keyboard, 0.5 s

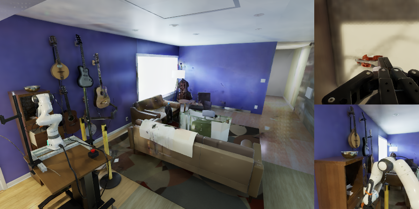R -1597 1077 2023, 2 100 -3, -84 3 55, 2. Camera 1016, 0 28 96, 100 0 0

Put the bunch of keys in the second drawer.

> w1 x2
